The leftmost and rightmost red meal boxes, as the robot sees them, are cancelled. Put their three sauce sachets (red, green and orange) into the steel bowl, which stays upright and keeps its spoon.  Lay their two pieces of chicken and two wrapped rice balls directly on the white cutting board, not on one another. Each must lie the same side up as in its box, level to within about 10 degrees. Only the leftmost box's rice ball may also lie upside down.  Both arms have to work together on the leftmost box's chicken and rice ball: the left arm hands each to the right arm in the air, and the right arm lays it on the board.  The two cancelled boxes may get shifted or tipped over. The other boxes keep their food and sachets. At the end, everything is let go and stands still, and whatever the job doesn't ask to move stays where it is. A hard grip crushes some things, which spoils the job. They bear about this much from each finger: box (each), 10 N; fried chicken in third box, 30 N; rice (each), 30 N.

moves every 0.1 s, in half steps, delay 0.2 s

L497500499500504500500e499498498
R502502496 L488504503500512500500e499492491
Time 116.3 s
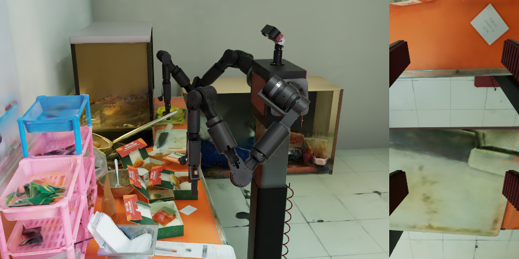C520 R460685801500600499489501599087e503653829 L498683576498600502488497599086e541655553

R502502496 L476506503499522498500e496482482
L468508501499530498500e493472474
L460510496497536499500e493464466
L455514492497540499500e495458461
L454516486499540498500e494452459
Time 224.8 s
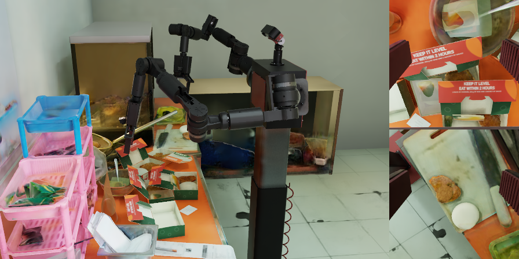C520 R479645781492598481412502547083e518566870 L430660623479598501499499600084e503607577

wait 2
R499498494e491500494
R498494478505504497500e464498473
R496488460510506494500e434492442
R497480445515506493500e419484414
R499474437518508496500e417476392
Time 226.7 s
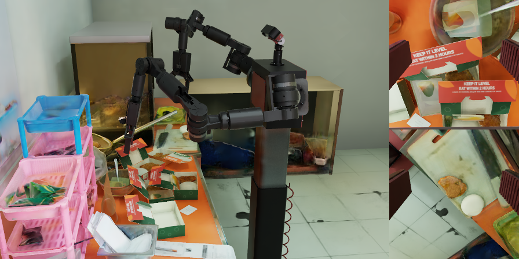C520 R477635760492600505420491560084e492559829 L430661623479598501499499600084e503607577

R425522379485518509500e464530419
R415534351481524507500e460546400
R410550332480528505500e461560383
R417570323479532504500e468576372
R428592330479534501500e479592372
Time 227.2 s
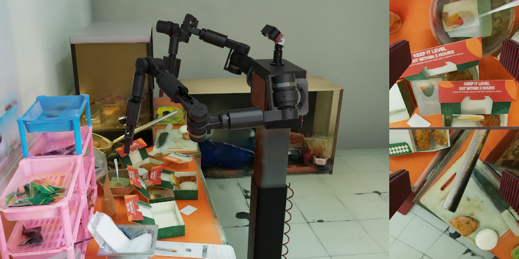C520 R456644725484598492436496577084e486570808 L430661623479598501499499600084e503607577

R446614343483536496500e491602371
R467632363488536491500e506604376
R487640391492534491500e520600391
R507640416495530489500e528594408
R518628442498526489500e530578427
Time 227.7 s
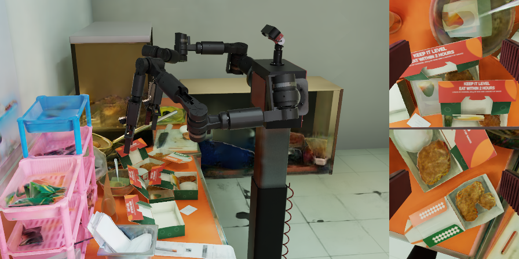C520 R444671692483597484463508593084e484590782 L430661623479598501499499600084e503607577

R524602462502518492500e527558445
R517562482501510494500e519534467
R509524492e507514489
R503506498
hold
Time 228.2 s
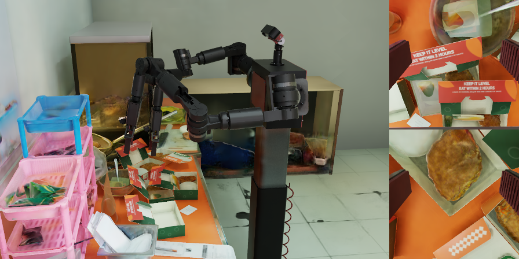C520 R448692683487598486478511597084e489605768 L430661623479598501499499600084e503607577

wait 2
R496520498e505510492
R494562494e514532484
R497572495e516538483
R502540499e510520489
R502510499
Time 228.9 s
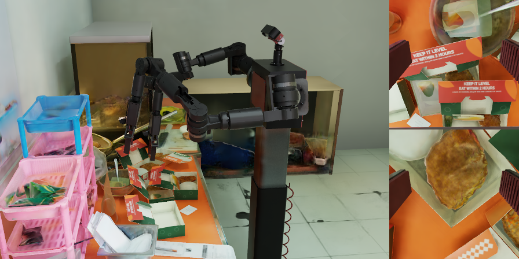C520 R447702683487598486478511597084e490608767 L430661623479598501499499600084e503607577

hold
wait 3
R500502500
R499504498
R498504497
R498504497
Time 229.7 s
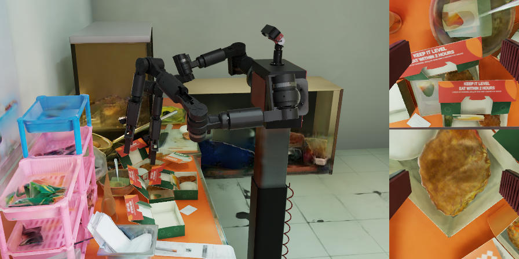C520 R447703682487598486478511597084e491610766 L430661623479598501499499600084e503607577

R498502497
R499502498
hold
hold
hold
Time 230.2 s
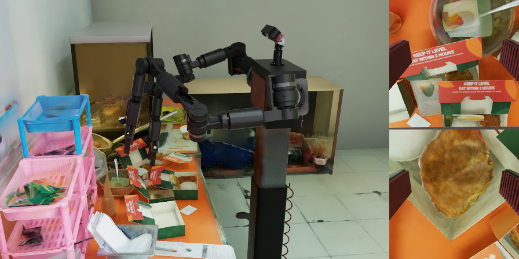C520 R446704682487598486478511597084e491610765 L430661623479598501499499600084e503607577

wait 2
R499502498
R500504500
R500506500
R498506501
R500506500
R501506502
R499506503
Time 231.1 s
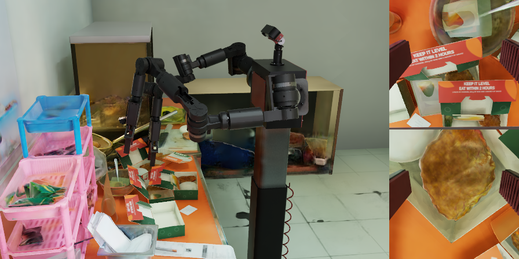C520 R446705681487598486478511597084e491610765 L430661623479598501499499600084e503607577

R499506503
R500506500
R500506500
R500506500
R500504500
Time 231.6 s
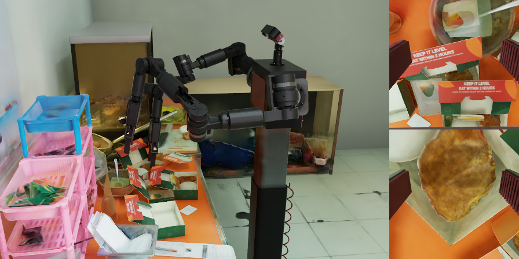C520 R446706681487598486478511597084e492611765 L430661623479598501499499600084e503607577

R500504500
R500506500
R500506500
R500506500
R500506500
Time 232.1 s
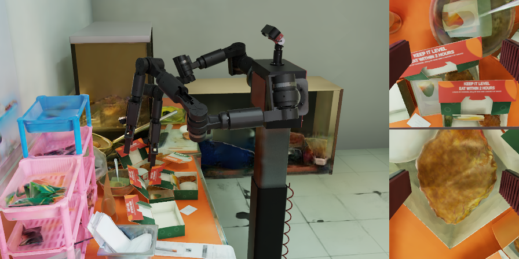C520 R446707681487598486478511597084e492611765 L430661623479598501499499600084e503607577

R498506501
R498506501
R500506500
R500506500
R500506500
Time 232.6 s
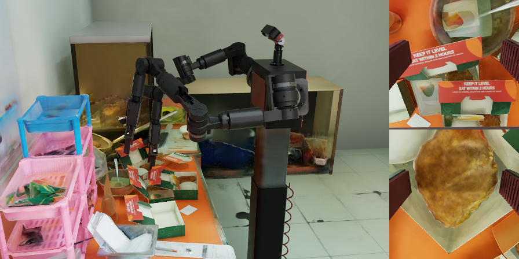C520 R446708681487598486478511597084e492612764 L430661623479598501499499600084e503607577

R500506500
R500504500
R499504498
R499506498
R500506500
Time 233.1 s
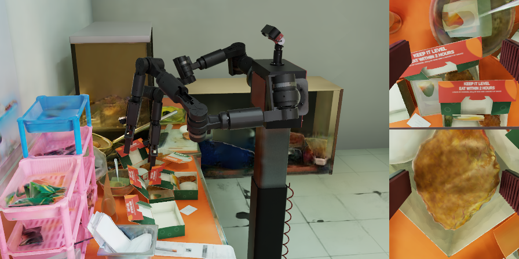C520 R446709681487598486478511597084e492612764 L430661623479598501499499600084e503607577

R500504500
R500506500
R500506500
R500506500
R498506501
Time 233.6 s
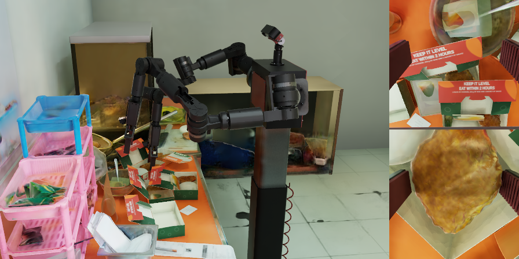C520 R446710681487598486478511597084e493613763 L430661623479598501499499600084e503607577

R498506501
R500506500
R500506500
hold
hold
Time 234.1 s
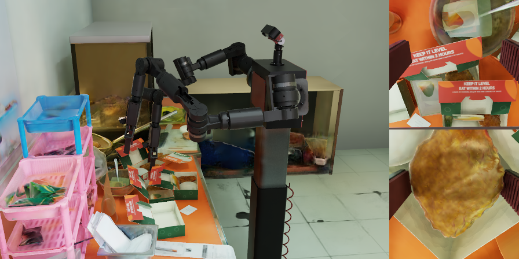C520 R445712681487598486478511597084e493613763 L430661623479598501499499600084e503607577

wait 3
R500500500500502500495
R500500500500502500495
R500500500500500500495
R500500500503500501494
R500500500502500499495
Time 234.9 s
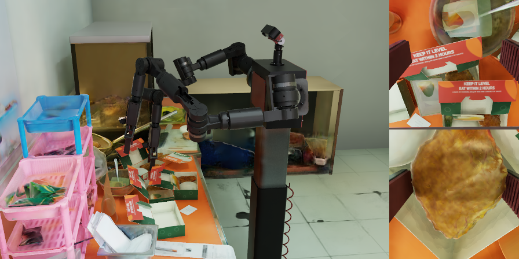C520 R445712681487598486478511597081e493613763 L430661623479598501499499600084e503607577

R500500500500500500495
R500500500500502500507
hold
R500472500
R500442500
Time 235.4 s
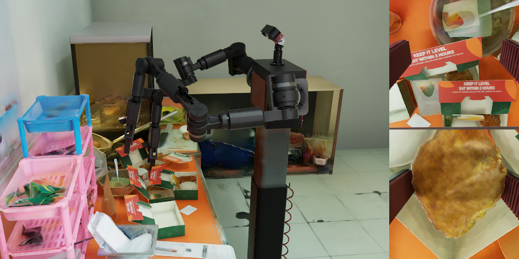C520 R445712681487598486479511597079e493612762 L430661623479598501499499600084e503607577

R499428498
R498424497
R515420521499490503500
R530416545499482506500
R534414554500478507500
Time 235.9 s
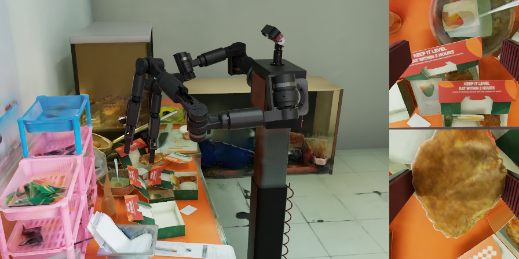C520 R447694682487598486476510597079e490606767 L430661623479598501499499600084e503607577

R534420559500478507500
R535418556500478507500
R536416558501478506500
R535416556500478507500
R535416556500480507500
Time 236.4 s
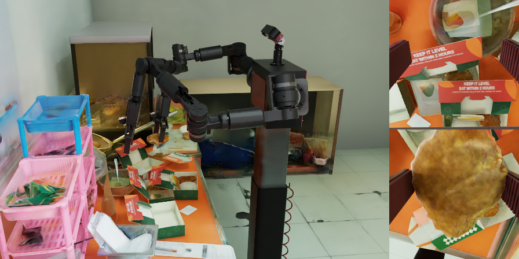C520 R457674697485598484457508590079e482599787 L430661623479598501499499600084e503607577

R535416556500480507500
R535416556500478507500
R535416556501480506500
R535416556501480506500
R536416555500480507500
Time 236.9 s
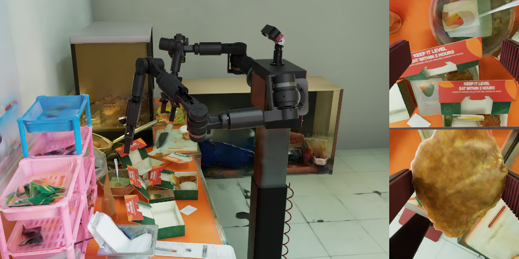C520 R466652712483597482440504580079e480588802 L430661623479598501499499600084e503607577

R536414555500480507500
R520450532499488503500
R503484508
hold
hold
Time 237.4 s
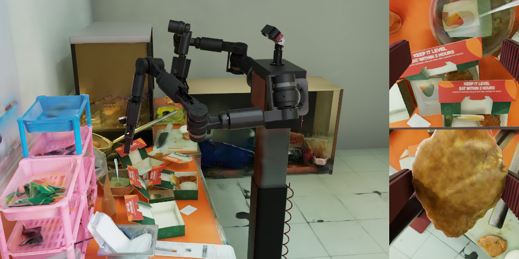C520 R473637722481596480430501571079e481578813 L430661623479598501499499600084e503607577

hold
R496500509501500502500e502494511
R483500537503500505500e509480537
R467502577507502507500e518466571
R458502611510504508500e533454602
R460506637510506508500e549448625
R472512656508510505500e567450639
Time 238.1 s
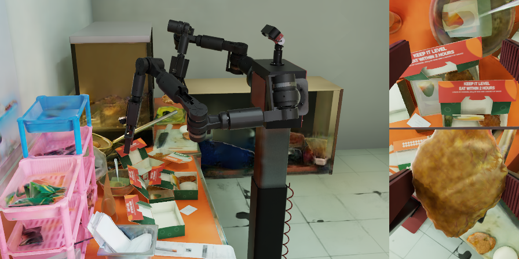C520 R467637735477596484430495571079e486574825 L430661623479598501499499600084e503607577

R487516661507512500500e584460641
R505518652502512496500e594472633
R523522632497512492500e598488621
R533526607495514491500e591498599
R531522573493510493500e575504571
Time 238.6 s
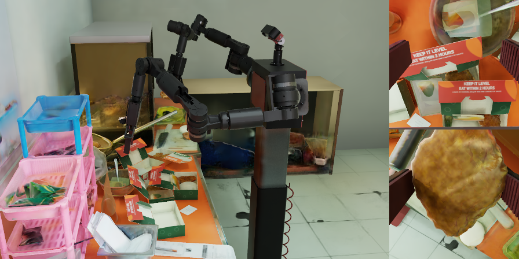C520 R466642773477597489435493576079e503565855 L430661623479598501499499600084e503607577

R521512541495506496500e548504543
R509506515e518502515
R502500503
hold
hold
